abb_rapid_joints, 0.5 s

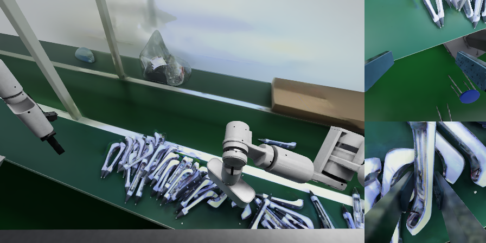R joints -39 87 20 -93 42 112 124, 318 -171 33, 11 -13 -98, -76 -65 0, 25. L joints -142 -65 123 -106 -64 131 -16, 411 430 237, -6 -3 -100, -63 -78 6, 94. Torso joints 170. Base. Camera 59 -1 709, 69 -1 -72, 0 -100 1
T_ROB_R: MoveAbsJ [-39.0,87.3,20.2,-92.8,41.6,111.5,123.8], vmax, fine, tool0;
T_ROB_R: g_MoveTo 25.4;
T_ROB_L: MoveAbsJ [-142.1,-64.7,123.1,-106.5,-64.0,131.4,-15.9], vmax, fine, tool0;
T_ROB_L: g_MoveTo 94.0;
Set_torso [170.0];
Set_base [0.0,0.0,0.0];

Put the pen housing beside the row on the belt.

T_ROB_R: MoveAbsJ [-36.6,87.7,22.4,-95.3,44.4,115.8,125.0], vmax, fine, tool0;
T_ROB_R: g_MoveTo 0.0;
Set_base [-0.1,-0.1,0.0];
